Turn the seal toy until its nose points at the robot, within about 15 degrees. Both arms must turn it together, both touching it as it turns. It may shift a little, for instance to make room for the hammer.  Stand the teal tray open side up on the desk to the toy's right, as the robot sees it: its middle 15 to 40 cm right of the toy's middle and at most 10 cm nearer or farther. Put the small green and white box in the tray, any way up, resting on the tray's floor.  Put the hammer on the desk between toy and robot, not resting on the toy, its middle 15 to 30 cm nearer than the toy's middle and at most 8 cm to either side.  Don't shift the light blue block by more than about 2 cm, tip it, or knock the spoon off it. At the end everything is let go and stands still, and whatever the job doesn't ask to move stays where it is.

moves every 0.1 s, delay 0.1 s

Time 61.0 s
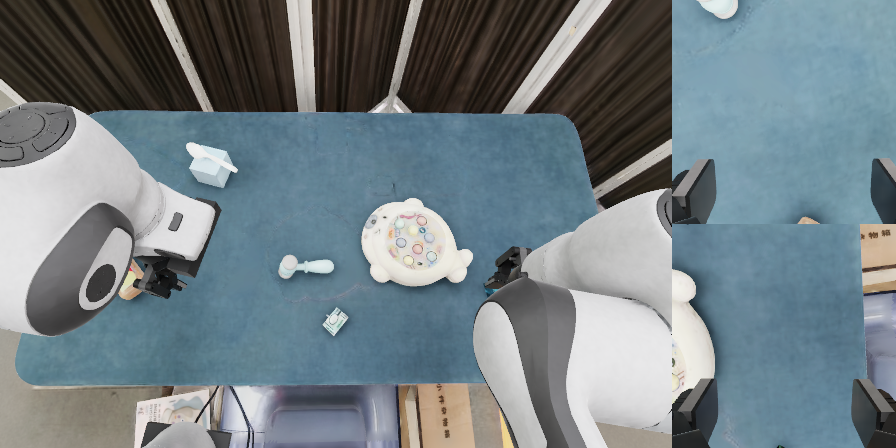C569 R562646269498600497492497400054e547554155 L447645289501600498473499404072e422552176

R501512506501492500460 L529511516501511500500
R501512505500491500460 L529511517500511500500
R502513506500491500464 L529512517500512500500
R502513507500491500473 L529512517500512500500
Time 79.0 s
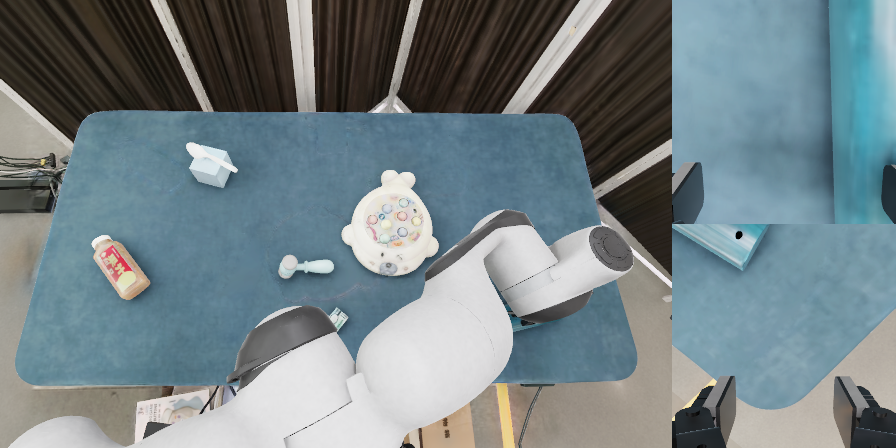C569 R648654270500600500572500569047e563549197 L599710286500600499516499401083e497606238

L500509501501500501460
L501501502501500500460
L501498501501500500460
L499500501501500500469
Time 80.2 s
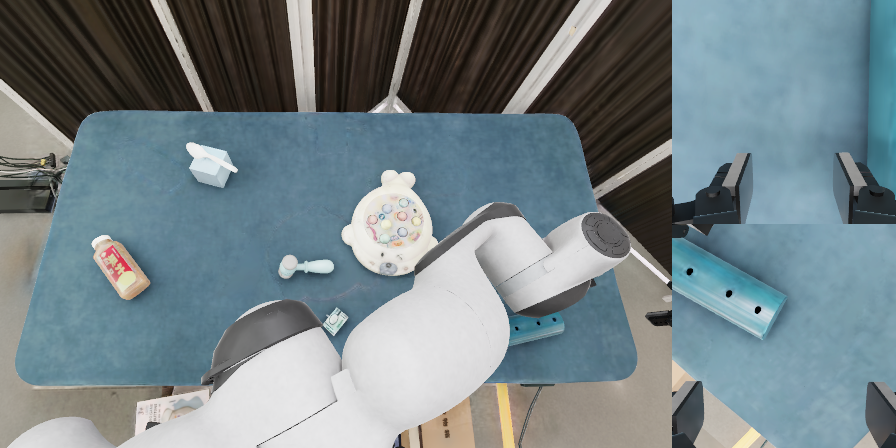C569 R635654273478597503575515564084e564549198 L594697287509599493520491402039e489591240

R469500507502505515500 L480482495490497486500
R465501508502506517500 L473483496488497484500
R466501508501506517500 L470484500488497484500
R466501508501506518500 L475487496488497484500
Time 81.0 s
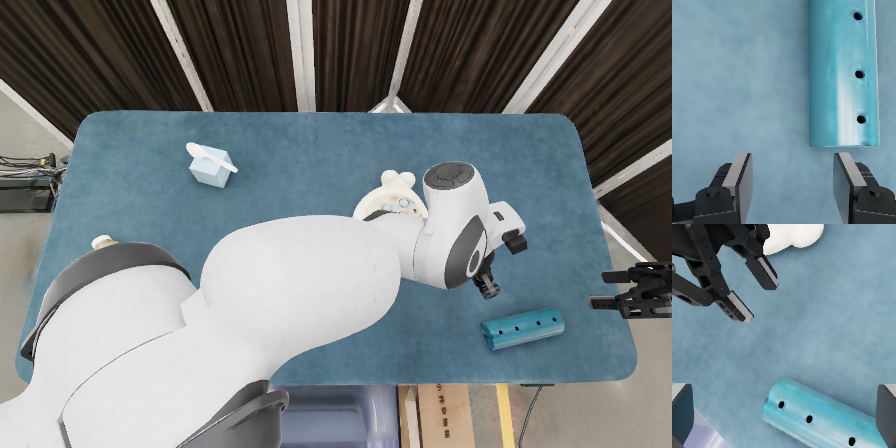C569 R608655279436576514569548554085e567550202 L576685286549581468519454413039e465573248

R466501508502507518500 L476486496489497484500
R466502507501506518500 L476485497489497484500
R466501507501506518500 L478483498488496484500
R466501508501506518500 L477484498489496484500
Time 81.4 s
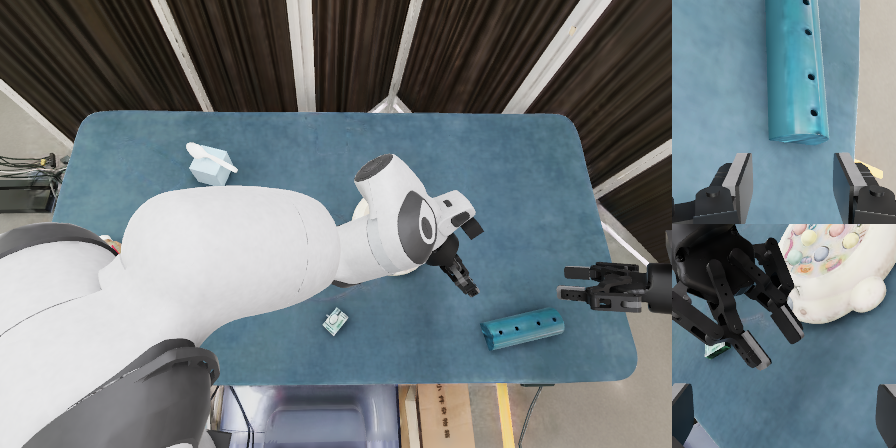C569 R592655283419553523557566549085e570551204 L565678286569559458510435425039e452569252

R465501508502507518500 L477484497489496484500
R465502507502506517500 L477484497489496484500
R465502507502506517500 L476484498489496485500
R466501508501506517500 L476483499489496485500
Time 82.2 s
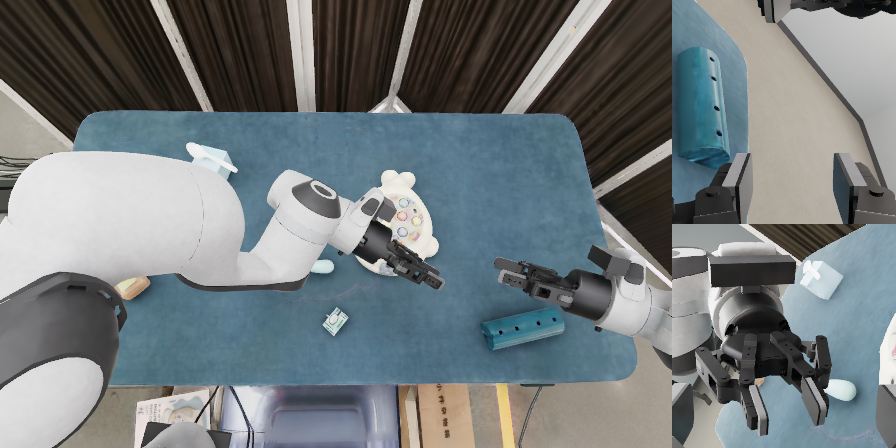C569 R570655288408517536534582546085e573554210 L550668285587521455491417444039e437568256

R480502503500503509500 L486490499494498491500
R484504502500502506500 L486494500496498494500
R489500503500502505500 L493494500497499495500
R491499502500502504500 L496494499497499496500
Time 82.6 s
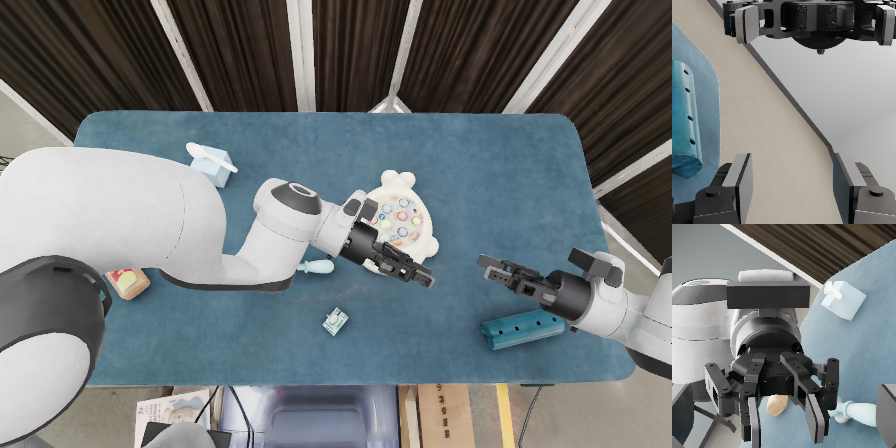C569 R563655290409507540526585546085e574555212 L545665285589509456484415450039e433568258

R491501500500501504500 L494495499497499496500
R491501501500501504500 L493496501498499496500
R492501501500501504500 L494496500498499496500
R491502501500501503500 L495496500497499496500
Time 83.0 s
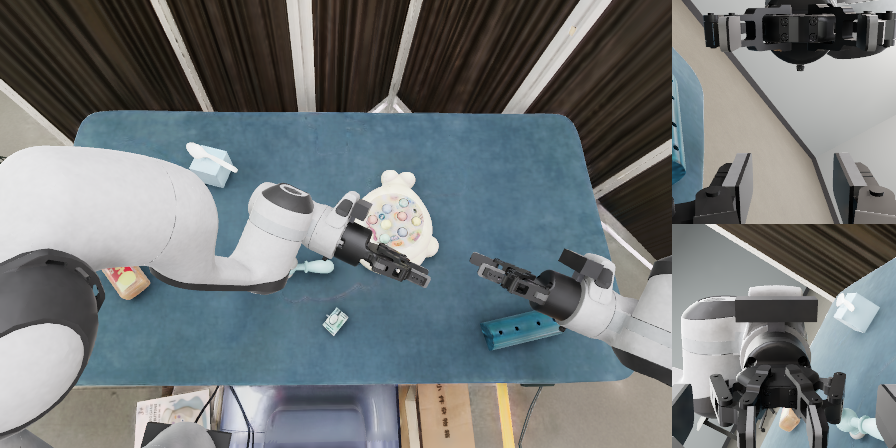C569 R560655291409502542522586546085e574555213 L542663285590503457481414453039e432569258

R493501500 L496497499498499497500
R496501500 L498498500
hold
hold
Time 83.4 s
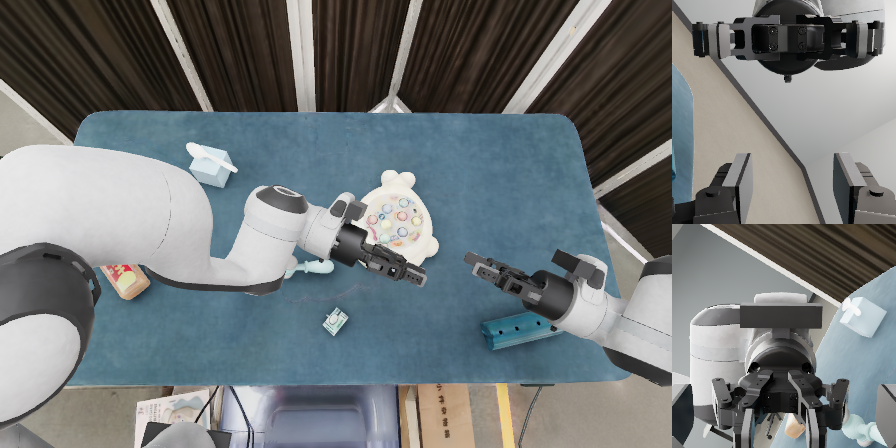C569 R559655291409500542521586546085e574556214 L541662285591500458479414454039e431569259

hold
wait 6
L508503497503501505540
L517507494507502509540
R508500503 L527509490510504514540
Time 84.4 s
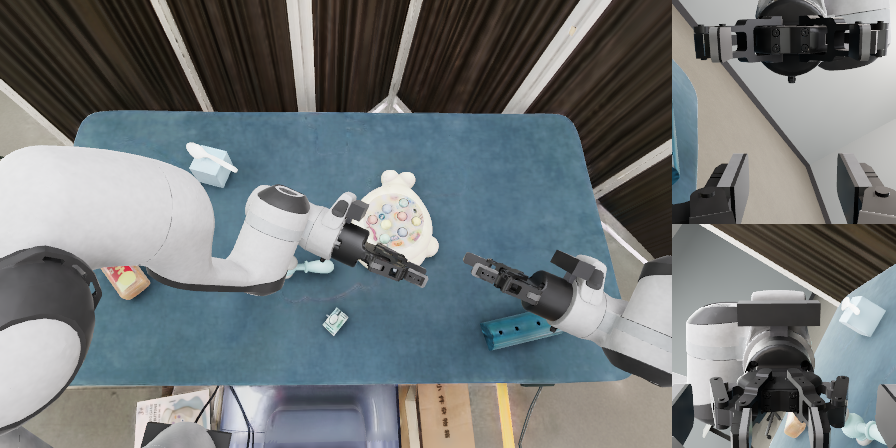C569 R559655291409500542521586546085e575556214 L544664284590508457483415450051e433568257

R516500505 L529509490510504515532
R525500508 L527510493511504516523
R528500509 L525510493511504516514
R528501510 L525510492511504516505
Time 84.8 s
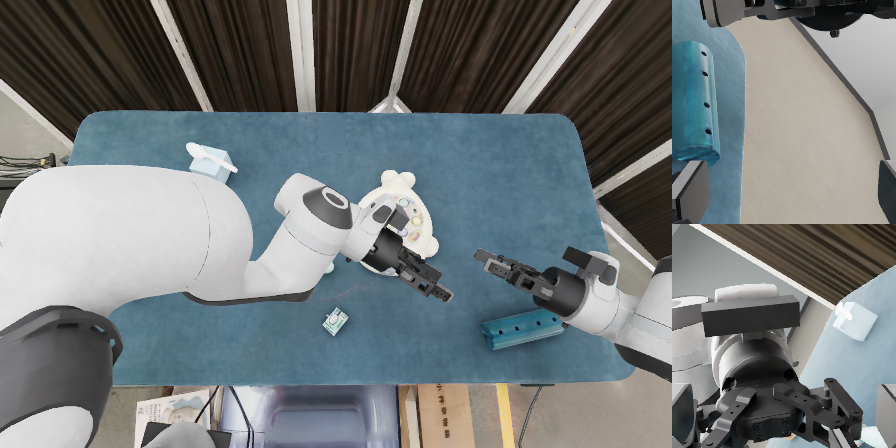C569 R567655294410501543522586545085e578558216 L555667280583534455498422438083e442564250

R528500510 L525510492511504516500
R528500509 L525510493511504516500
R528500509 L525510495511503516500
R528501509 L524510495511503515500
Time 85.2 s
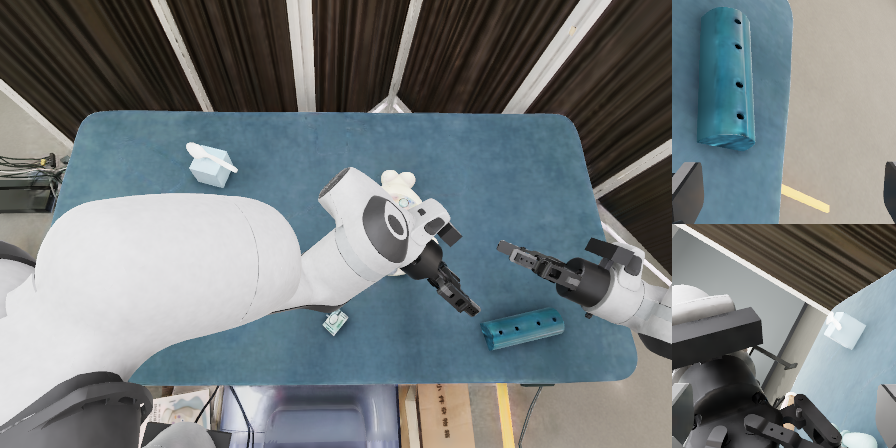C569 R578655298410501543522586545085e583561219 L566671276570558458510434426083e450563245

R527501509 L523511494511504515500
R528501509 L524511495511504516500
R528500509 L524511496511503517500
R528500509 L525510495511503516500
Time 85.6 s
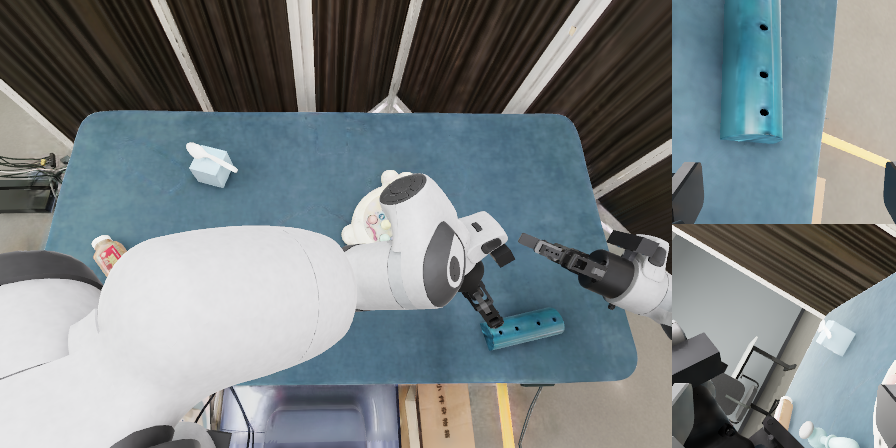C569 R589655301410501543522586545085e589566222 L576675273553577466518450415083e459564242

R528501509 L524510495511504516500
R528501509 L525511497511503516500
R528501509 L525511497512503516500
R528501509 L526510496512503516500
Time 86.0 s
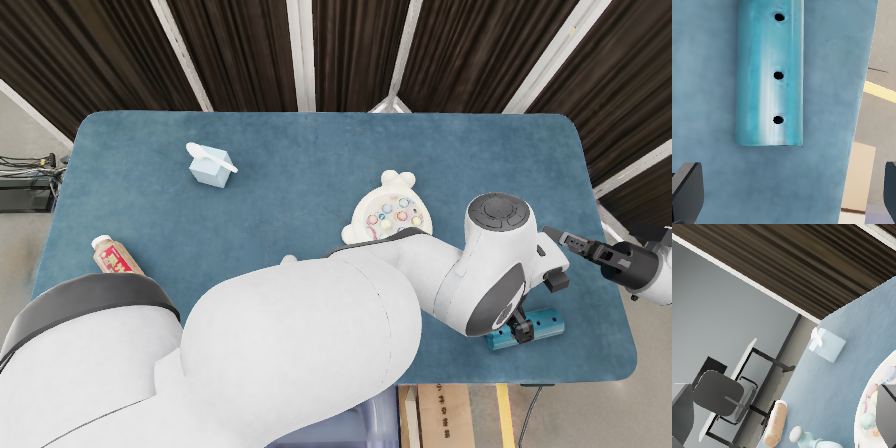C569 R601655305410501543522586545085e594571225 L586679269533592477522469408083e470569238

R527501509 L525510495511503516500
R517501505 L516506500507502510500
R511501503 L514505502506501508500
R508500502 L510506502506502508500
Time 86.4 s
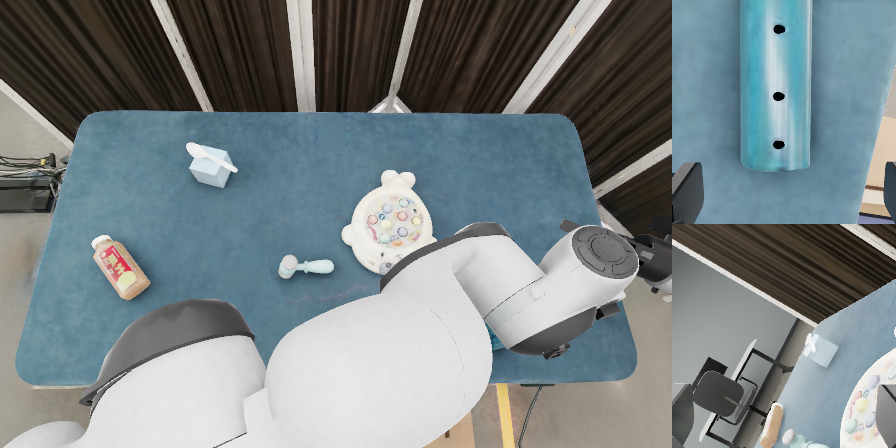C569 R609655308409501542522586545085e599576227 L593681268516598488522485404083e481577234

R510500503 L515506497507502510500
R509501502 L515505496505501507500
R504502501 L508504502504501505500
L506503504504501504500
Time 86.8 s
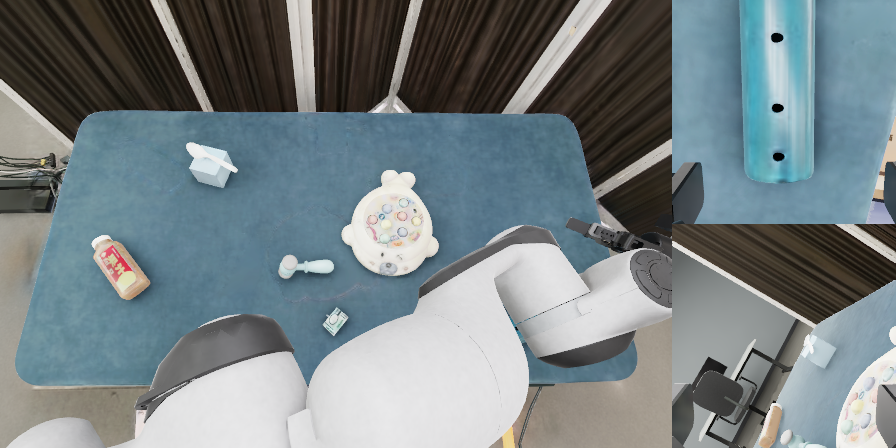C569 R612655309409501542522586545085e600577227 L598683266507600494521492403083e486581232

L507503500504501504500
L508503498504500504500
L507503501503500504500
L506503503503500504500
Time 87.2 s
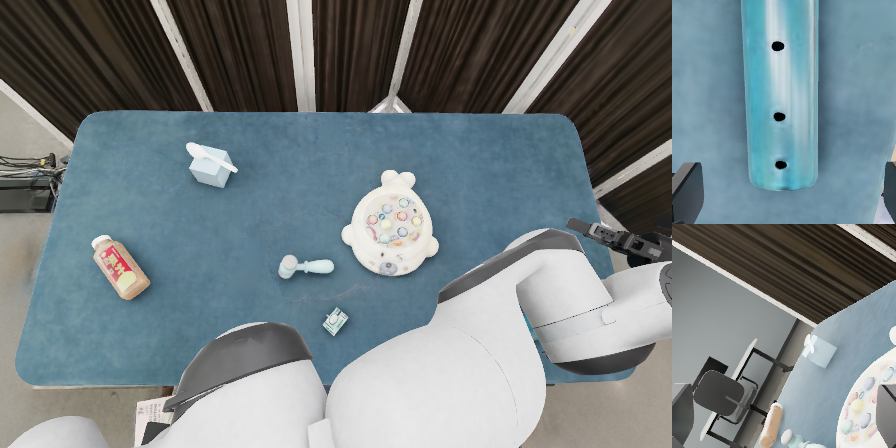C569 R612655309409500542521586546085e600578227 L601684265502600498520498402083e490585231

L505503501502500503500
L503502501
L500501503
L499501504
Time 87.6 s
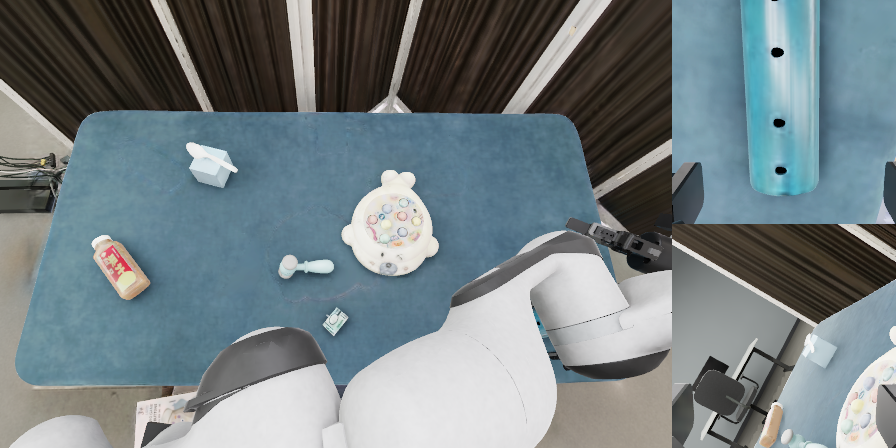C569 R612655309409500542521586546085e600578227 L602684265500600500520500402083e492587230

L500501502
hold
hold
hold
hold
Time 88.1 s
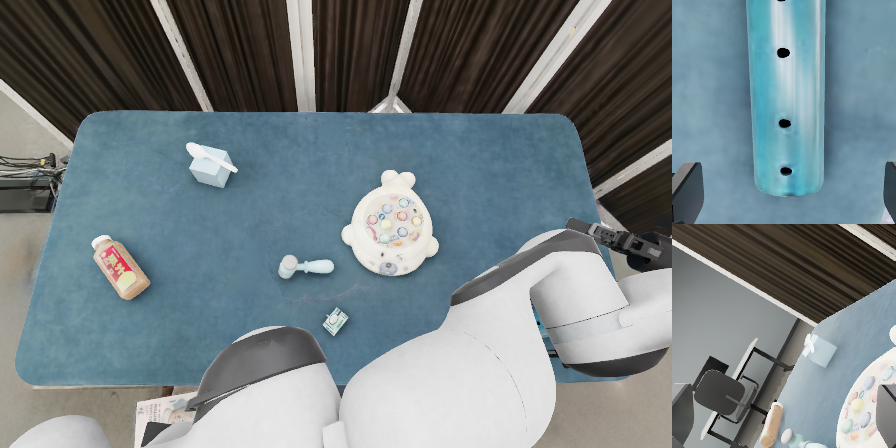C569 R612655309409500542521586546085e600578227 L602684265500600500520500402083e492588231

hold
L500510500
L501521500
L502532500
L503534500500499499500
L502532501
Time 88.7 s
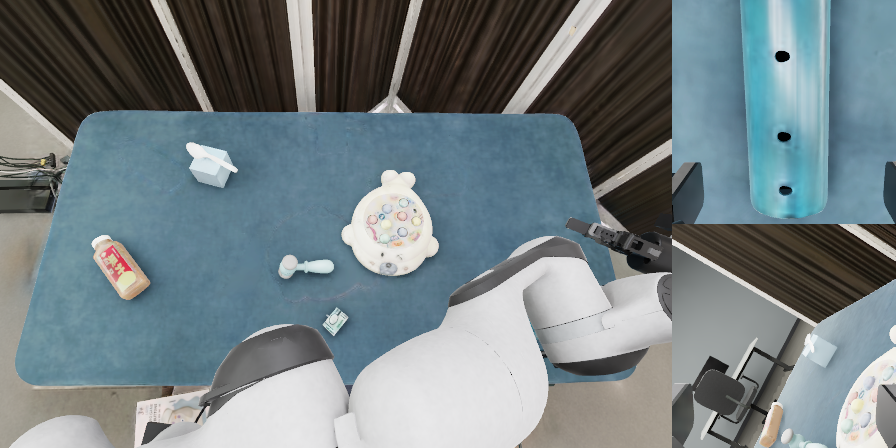C569 R612655309409500542521586546085e600578227 L602695265499600500521500402083e494593231

L502531501
L502530501
L502529500
L501520500
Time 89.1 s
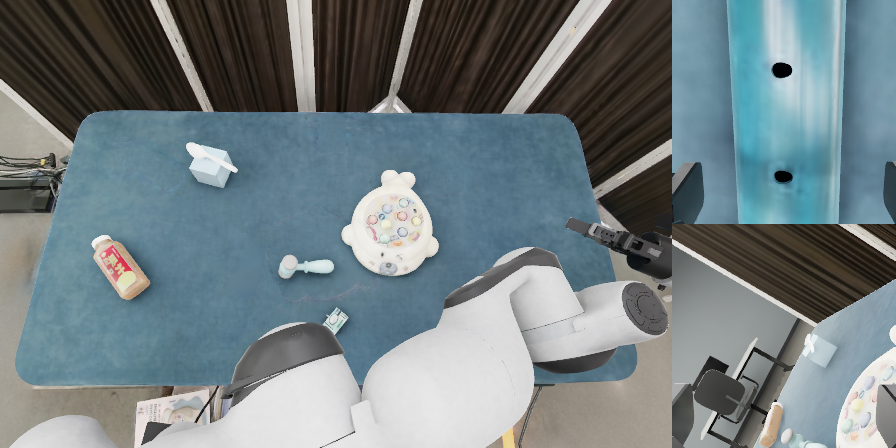C569 R612655309409500542521586546085e600578227 L602709265500600499521499402083e497599232

L501514501
L501505501501499500460
L501502501501499500460
L500500500500500500460
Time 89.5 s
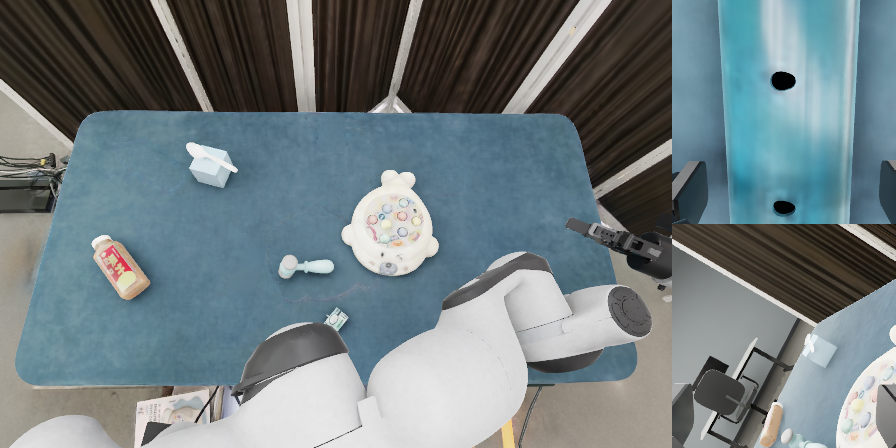C569 R612655309409500542521586546085e600578227 L602712265500600500522500402070e498601232

L500500500500500500469
L500500500500500500479
L500501500500500500483
L500490500500500500483
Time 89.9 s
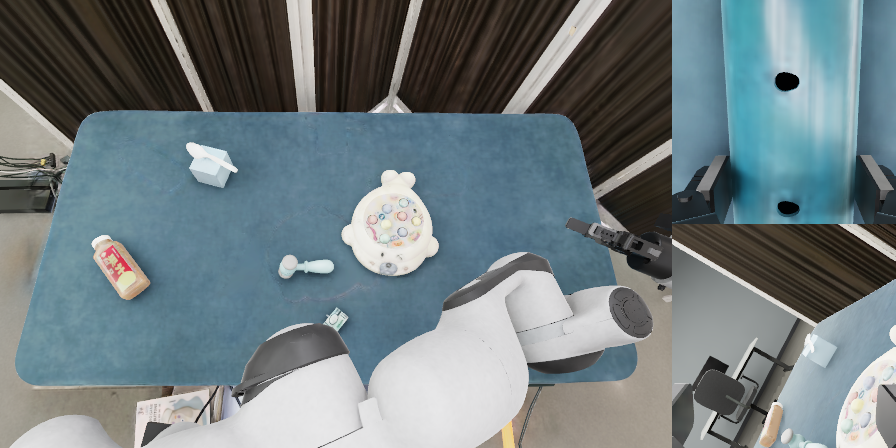C569 R612655309409500542521586546085e600578227 L602711265500600500522500402056e497599232

L499479500499500499483
L492467502497499496490
L484464503494498493490
L481473504493498492490
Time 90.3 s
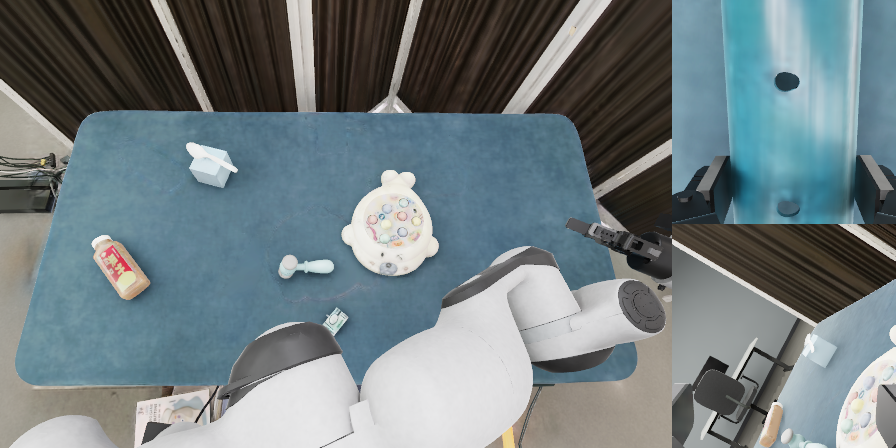C569 R612655309409500542521586546085e600578227 L600701266504600497523496403056e493593234

L478479505491498489490
L477482504490497486490
L471482506488496484490
L469483507488497484490
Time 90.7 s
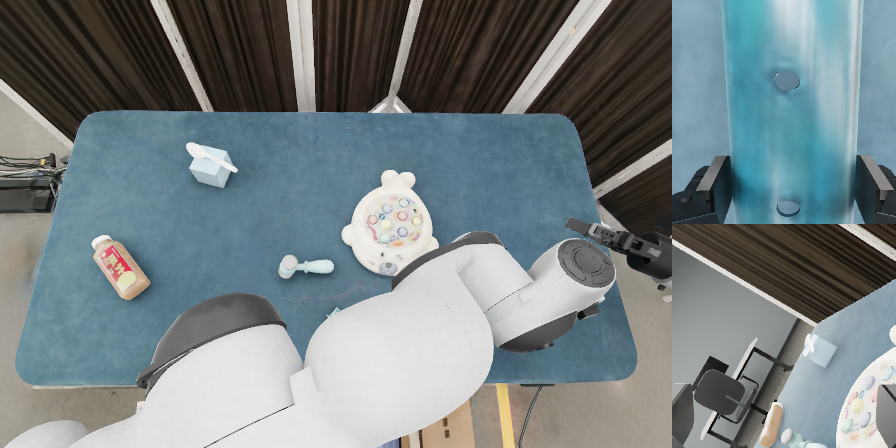C569 R612655309409500542521586546085e600578227 L591693270522596484526479406056e481580239

L474484504488497484490
L475485505489496484490
R490500497 L475484505489496484490
R481500493 L475484505489497484490
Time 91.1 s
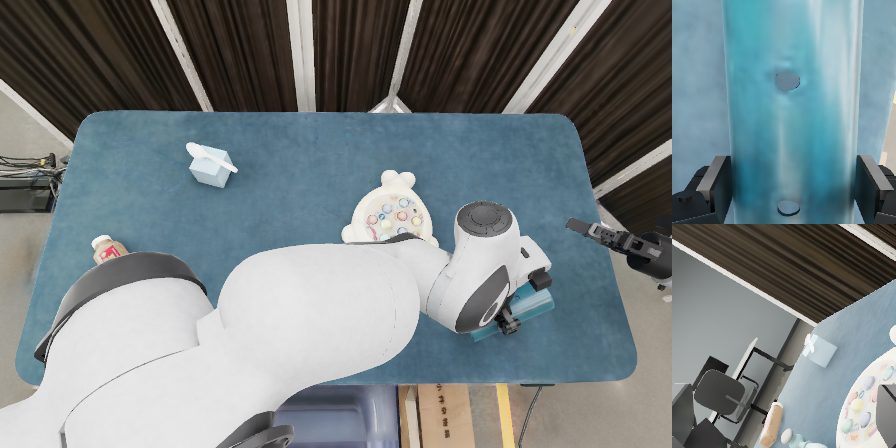C569 R611655309409500542521586546085e599577227 L581687273544585471524458413056e466572246

R470501489500501501500 L474484505488497484490
R468501488 L475483505488496484490
R468501488 L475483505489496483490
R469501489 L475483505490497484490
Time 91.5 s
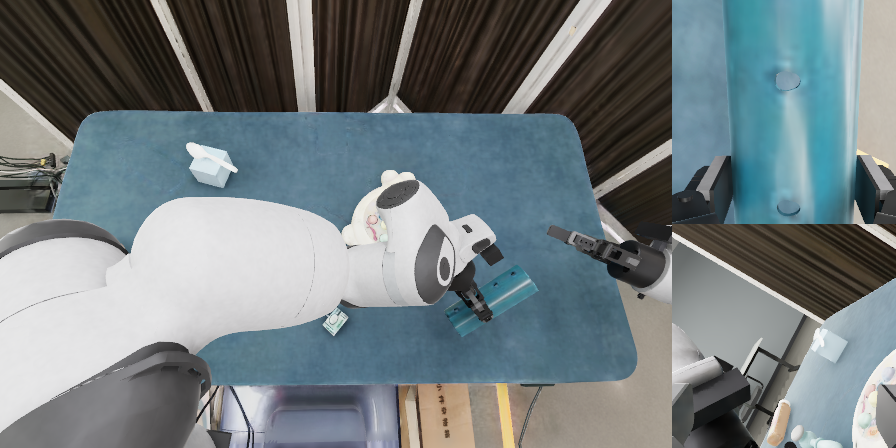C569 R597656303409499542520587546085e594571225 L569680276565565460516437424056e450569254

R468500489499501500500 L475484505489497484490
R468501488 L475483506488496484490
R468501488 L475483507489496484490
R468501489 L474484506490496484490
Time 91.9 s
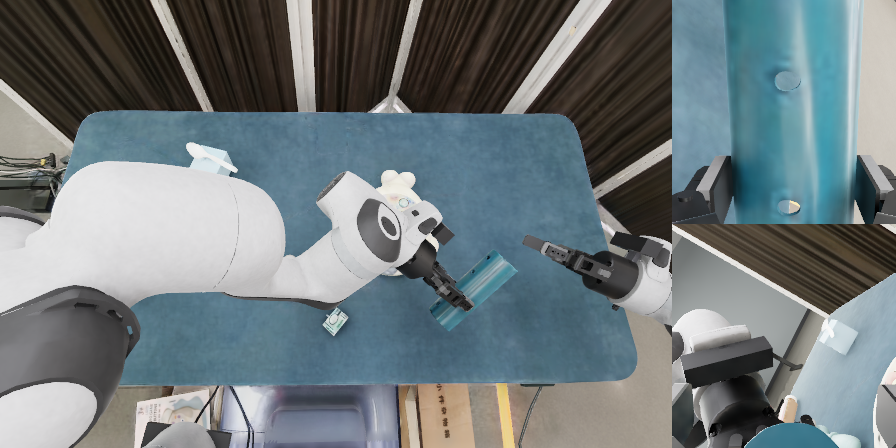C569 R586656299409499542520587545085e588566222 L560675279578545456506425435056e438569258

R468501489499501500500 L475483506489496484490
R468501489 L474483507489496484490
R468501489 L473484507489497485490
R469501490 L475483507490496485490
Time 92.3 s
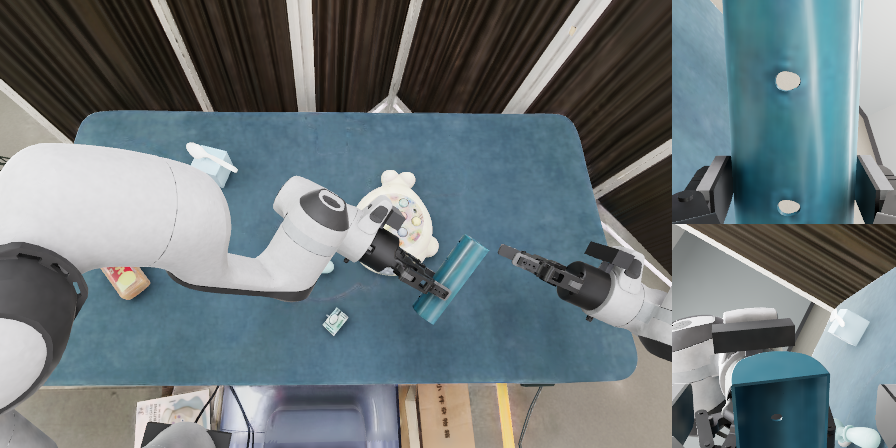C569 R573656294409499542520587545085e583561219 L549668283587519455492415448056e427572262

R480501494 L485489503494498491490
R485500495 L489492502496498494490
R486500495499500500500 L492492502496499495490
R482501493 L489491503495498493490
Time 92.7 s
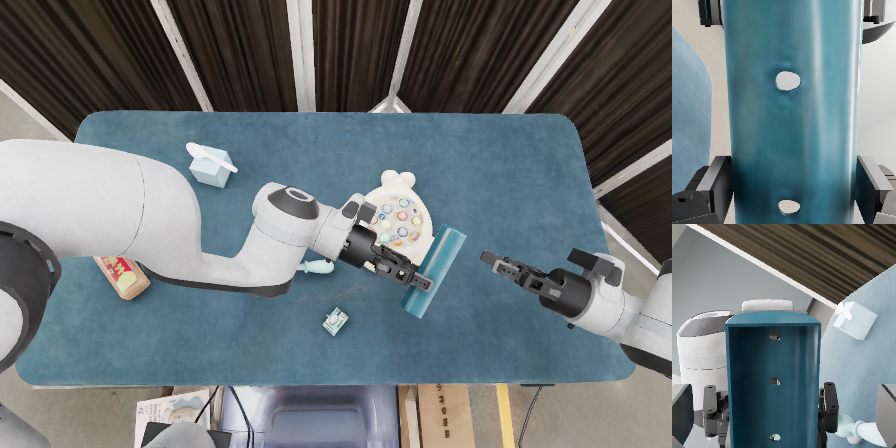C569 R565657291409499542519588544085e579558216 L543663285590504457483412455056e420574264

R484501496 L488495503496499494490
R489500497 L495497500499500497490
R492500497 L501498499
R492501497 L502499500
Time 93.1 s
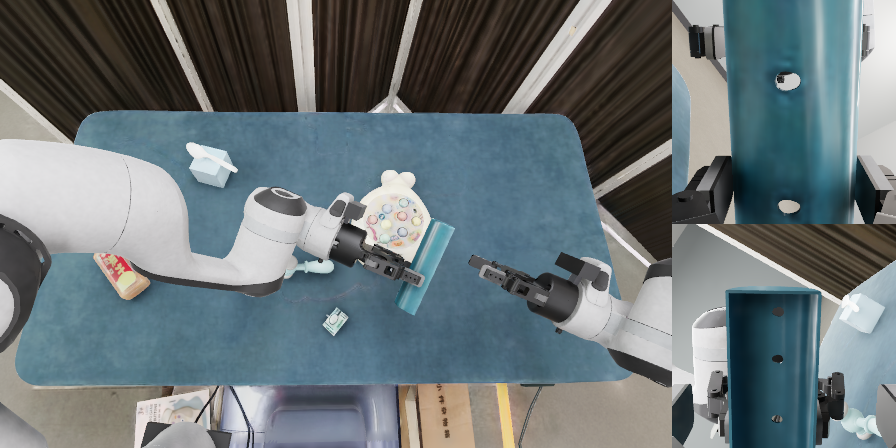C569 R561657290409499542519588544085e577557215 L541663285591500458480412457056e417576265

R492501498 L500499499
R491500498 L500499500
R491500498
R494500498
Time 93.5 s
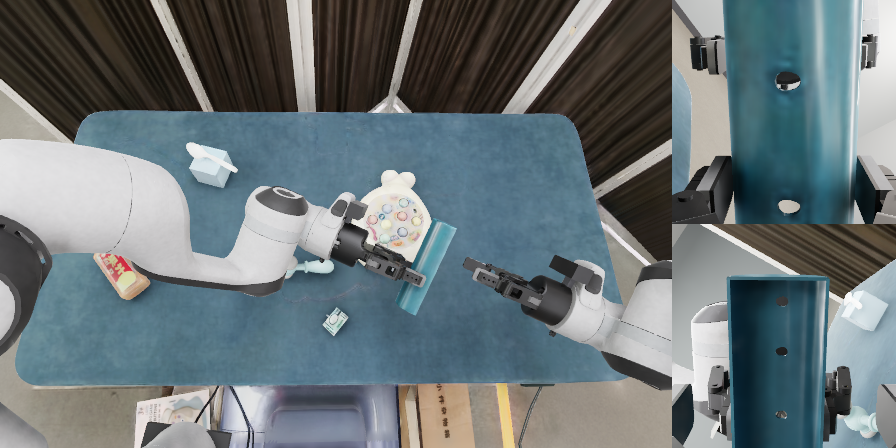C569 R558657289409499542519588544085e576556215 L541663285591500457480412457056e418575264

R497501499
hold
hold
hold
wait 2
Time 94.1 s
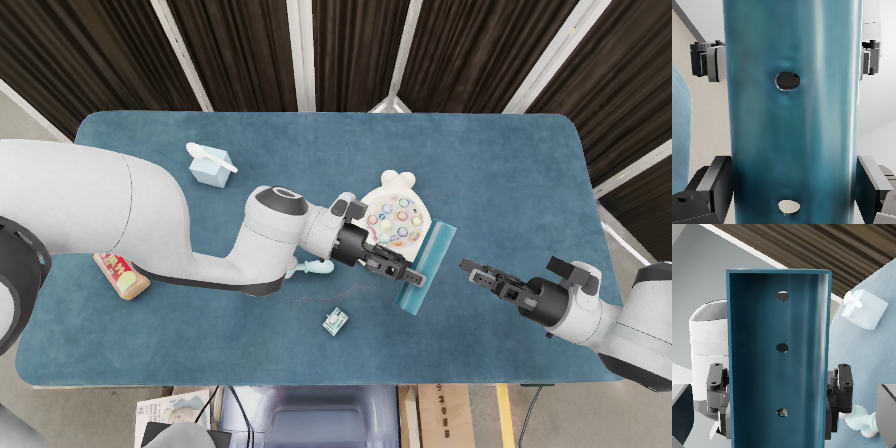C569 R557657289409500542520588544085e575556214 L541662285591500458480412457056e418575264

hold
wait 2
R493499503
R486499506
R477499510
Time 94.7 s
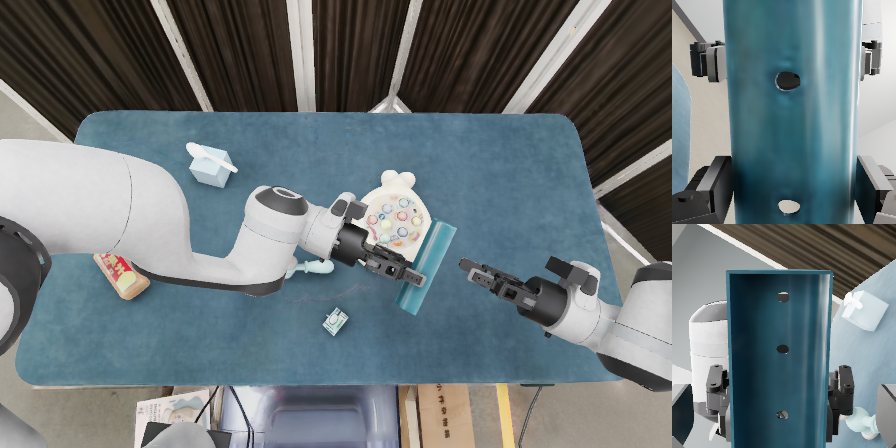C569 R555657290409499542520588544085e574555214 L541662285591500458480412457056e418575264

R474499512
R477499511
R481499509
R487500506
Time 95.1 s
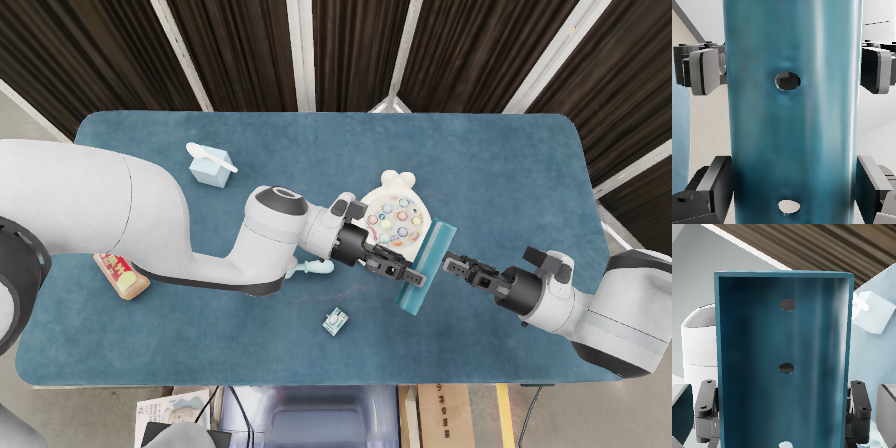C569 R545656294409500542520588544085e570555214 L541662285591500458480412457056e418575264

R488500505
R493500503499500500460
R497499502499500500460
R501499501500501500460
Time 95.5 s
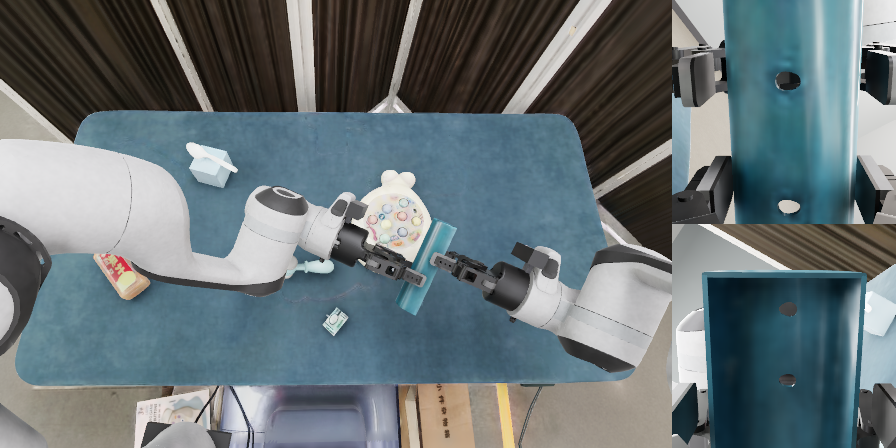C569 R542656295409500542520588543072e569554214 L541662285591500458480412457056e418575264

R501499500500501500467
R501500499500500500476
R501500499500500500482
R501501500500500500483 L499500501500500500529
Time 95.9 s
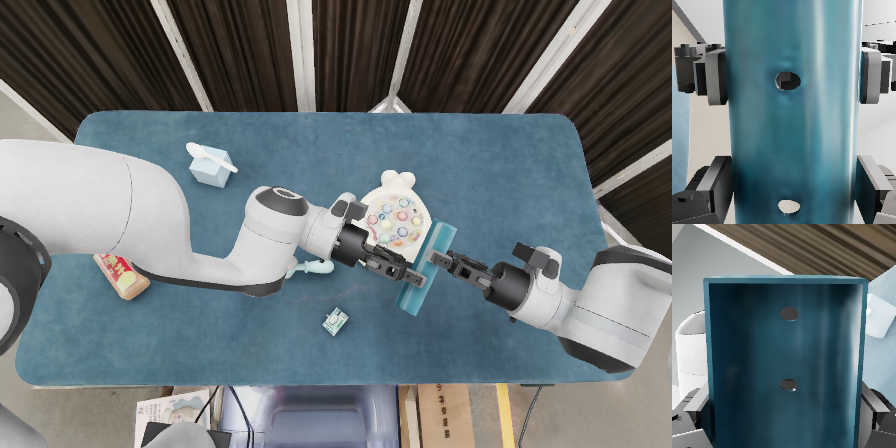C569 R542656295410500543520588543056e569554214 L541662285590500457480412457056e418575264

R501501500500500500483 L499500501500500500529
R511503497499500499490 L490500505500500501529
R520503495499499497490 L481501508500500501520
R527509502495500491490 L470504511503502505486
